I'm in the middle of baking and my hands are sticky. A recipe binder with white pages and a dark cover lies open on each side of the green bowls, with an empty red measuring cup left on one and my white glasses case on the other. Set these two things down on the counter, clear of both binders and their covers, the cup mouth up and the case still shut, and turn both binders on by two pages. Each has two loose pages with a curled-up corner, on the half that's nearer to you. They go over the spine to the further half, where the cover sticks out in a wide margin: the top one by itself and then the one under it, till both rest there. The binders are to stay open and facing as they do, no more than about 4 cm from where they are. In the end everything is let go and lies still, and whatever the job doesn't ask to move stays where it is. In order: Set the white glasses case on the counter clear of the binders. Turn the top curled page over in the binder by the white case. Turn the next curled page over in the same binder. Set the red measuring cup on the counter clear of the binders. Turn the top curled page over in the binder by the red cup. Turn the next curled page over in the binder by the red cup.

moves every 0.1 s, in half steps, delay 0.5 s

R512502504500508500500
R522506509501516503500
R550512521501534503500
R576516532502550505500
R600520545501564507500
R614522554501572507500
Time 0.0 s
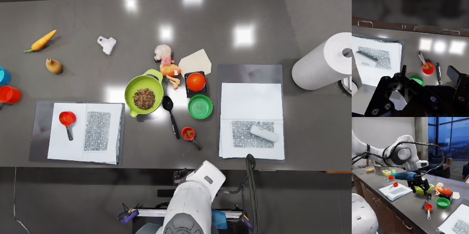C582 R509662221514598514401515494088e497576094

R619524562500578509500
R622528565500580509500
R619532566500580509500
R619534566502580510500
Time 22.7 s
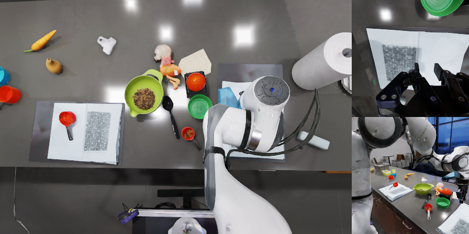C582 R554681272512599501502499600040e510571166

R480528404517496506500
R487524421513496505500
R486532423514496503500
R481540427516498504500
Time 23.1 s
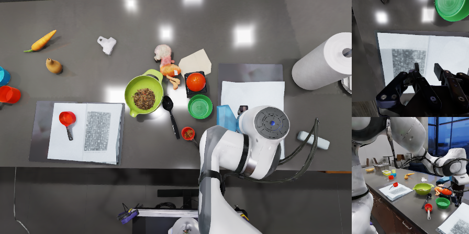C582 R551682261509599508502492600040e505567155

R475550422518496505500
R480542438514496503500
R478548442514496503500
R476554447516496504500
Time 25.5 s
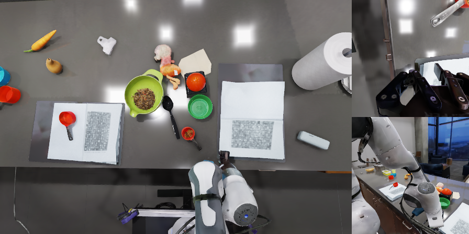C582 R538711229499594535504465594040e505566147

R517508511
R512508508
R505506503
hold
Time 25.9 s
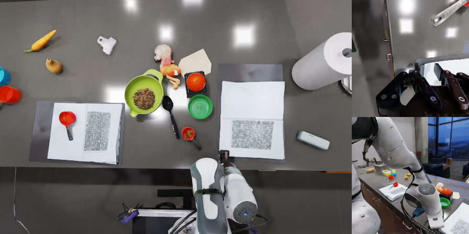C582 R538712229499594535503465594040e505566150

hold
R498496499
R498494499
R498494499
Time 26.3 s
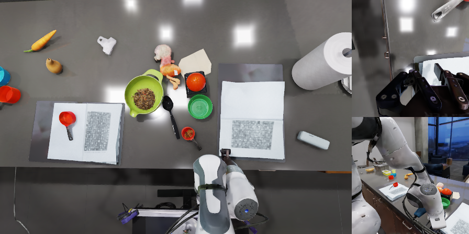C582 R540714231501594534502466594040e504567152

R498494499
R498494499
R498494499
R498494499
R498496499
R498496499
R497498496
R497500496
R498502495
R498502495
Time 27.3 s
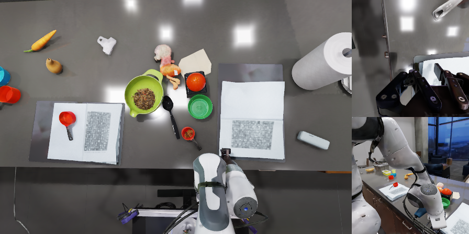C582 R541714231501594534502466594040e504567153

R499502497
hold
hold
hold
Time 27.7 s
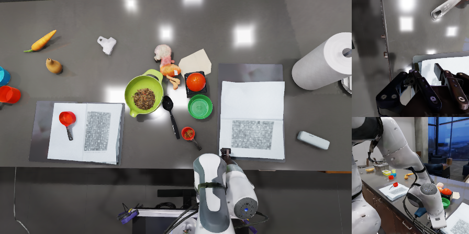C582 R540713231501594534502466594040e504567153

R501500507
R500500513
R501500521
R500502527
R500502530
R499504529
R499502524
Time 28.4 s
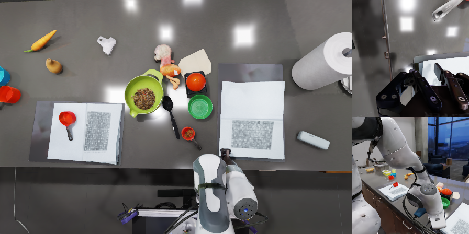C582 R540713231501594534502466594040e504567153

R496500521
R496490521
R497480519
R497466519
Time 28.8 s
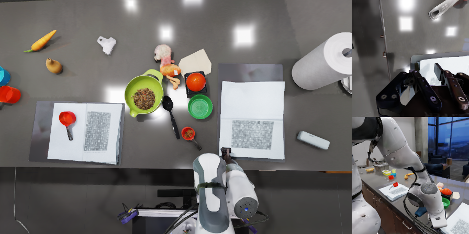C582 R541712233501594535502465594040e504567153

R494454515503502504500
R491438518506502505500
R487428520506502505500
R486420527506500505500
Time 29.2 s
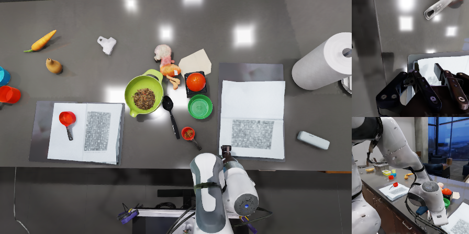C582 R541711235502594534501466594040e505566152

R488414532507500504500
R492412546507500504500
R497410559505502503500
R505414586496502498491
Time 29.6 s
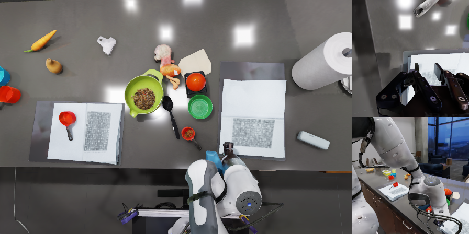C582 R542704239503593536501464593040e504566145

R513418606488504496491
R517440610477504497486
R519462611470504498493
R522482610463506497495
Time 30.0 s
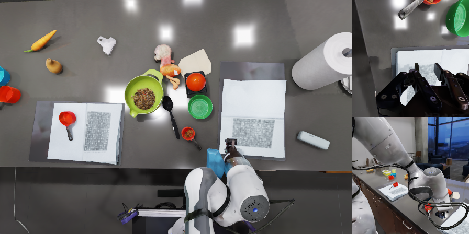C582 R542690245503591541501459591040e501565137

R523502616461506498500
R522514619460504499500
R522520624460504499500
R520530627460504499500
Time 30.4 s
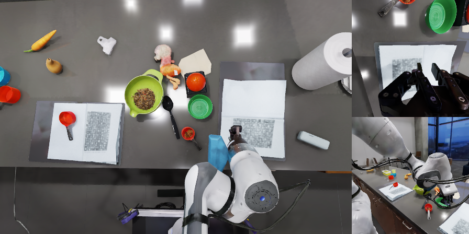C582 R544676257507593537500463593023e499565139

R517538628462502499500
R513544631462502499500
R508556628462502499500
R505562626462500499500
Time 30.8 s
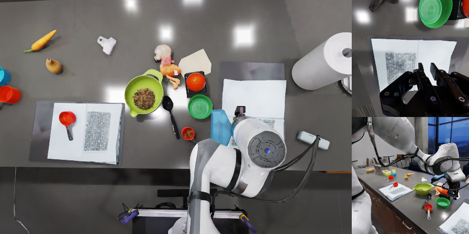C582 R547672269511597521501479598023e503567152

R503568625464500500500
R501570624462500499511
R502570623462500499511
R496548599471500499525
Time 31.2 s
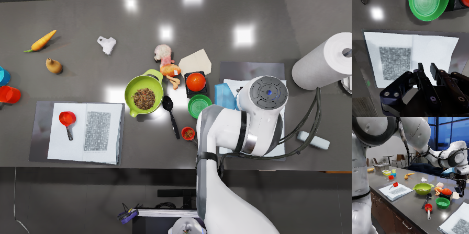C582 R552674283515599504502496600023e509574170

R491524579484500501516
R483490545493500501531
R476468512495500502523
R465458480495498502529
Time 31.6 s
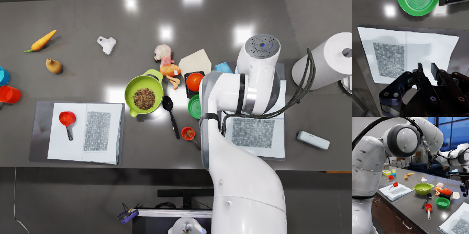C582 R554679294517598489502510599030e513584187

R458456456494498503520
R456466450494498503518
R455478448494498503509
R459498458493498505506
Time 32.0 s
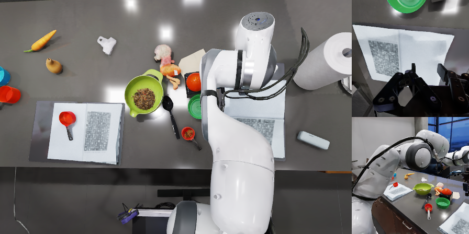C582 R556679303518597483503517598062e515596198

R463512472493498505500
R466522483493498505500
R467526490494498503500
R470524493495498504500
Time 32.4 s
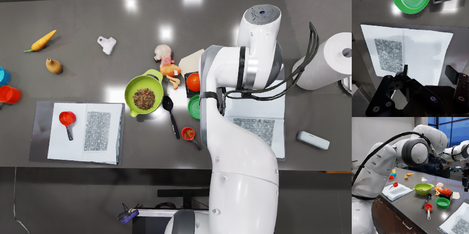C582 R555671299519597483504517599088e514592195

R469522495495498504500
R474516498
R479510501
R488506501
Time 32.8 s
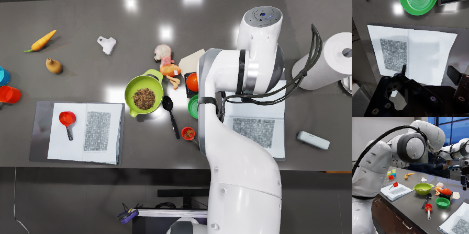C582 R554670296519597482504518598088e513589192

R495502502
hold
hold
hold
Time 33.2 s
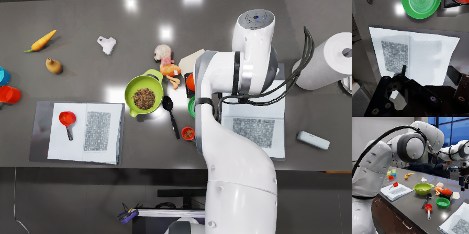C582 R550672295518596480502520598088e512589192

hold
hold
R501504485504502500500
R500510469509504500500
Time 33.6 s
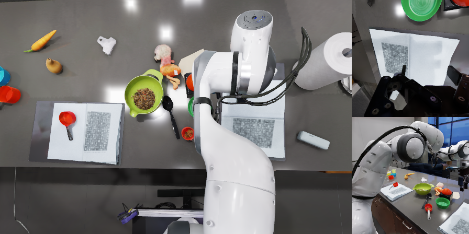C582 R550672295517596480503520598088e512589192

R502516440518508500491
R502520418525510499491
R500520403527512500493
R497520388529512501493
R493520384530514500493
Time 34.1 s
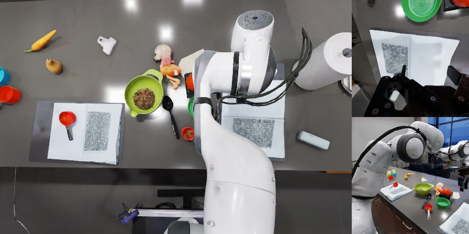C582 R550673294517597480503519598088e512587190

R490522380531514500495
R488516406523510499500
R487516408525508499493
R489516409528510499493
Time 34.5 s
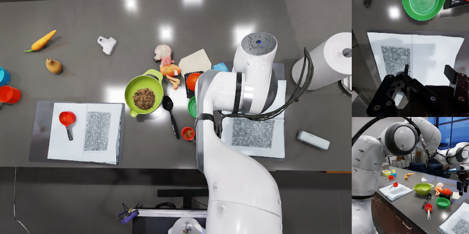C582 R551676286515598490508509599077e510579180

R490522402530512500494
R492514419523508499500
R491518417523508499493
R490520418526510498493
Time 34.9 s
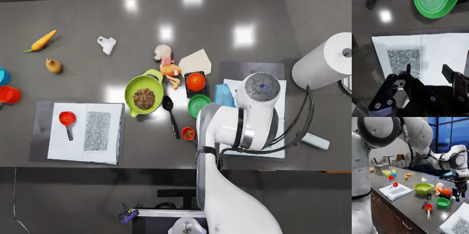C582 R551680272515599499515498599071e508571166

R490528411530512498495
R490520427523508499500
R488526426526508498493
R488532428528510499493
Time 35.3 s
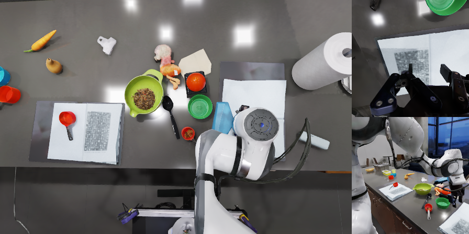C582 R551683261515598509520488597063e505567155

R488542424530512498494
R489532438523508499500
R488538440524508497493
R486542443527510496493
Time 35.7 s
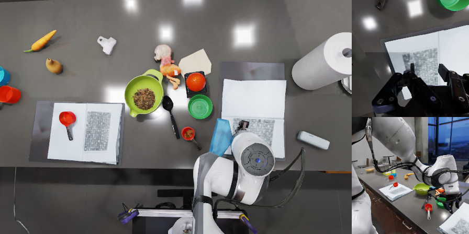C582 R551688251515597519525478594056e503565146

R487552442529510497493
R489540452522508498500
R489542460519506498500
R490540477517504498500
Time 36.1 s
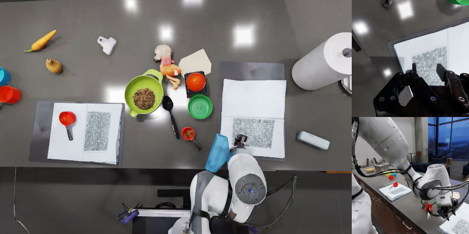C582 R550694242516595528530468590050e502565142

R488540485516504499500
R488542494510502498500
R487540503507498499500
R488534510505496498500
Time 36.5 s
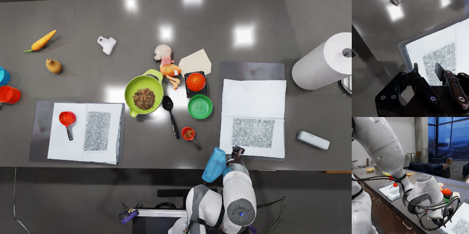C582 R549702233519591538536458583043e503565142

R489526512505496498500
R490522515503496499500
R491520518503494499500
R491520522504494500500
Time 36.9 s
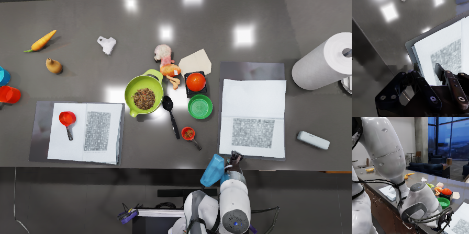C582 R549707230521589542538454580043e506566147

R493520523505494498500
R492518520505496498500
R493514519503496499500
R491508518504496500500
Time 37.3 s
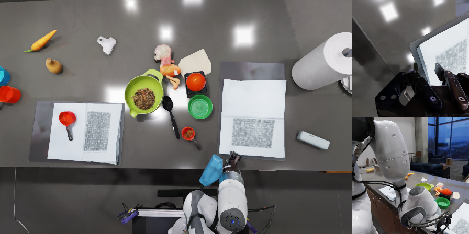C582 R549711229521589541539454580043e508567153

R493502519504496500500
R491500518504494500500
R491498518504494500500
R491500513
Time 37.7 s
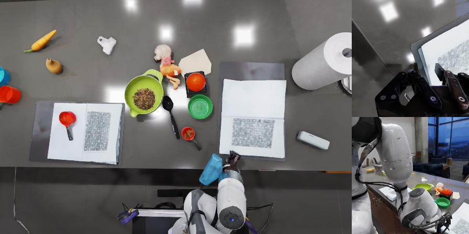C582 R549713230521589542538453580043e509568157

R495502509
R498502504
hold
hold
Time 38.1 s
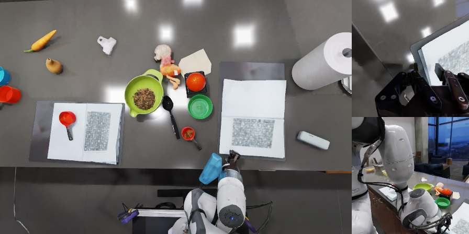C582 R548713231520588543538453580043e510569158

hold
hold
hold
R502498505
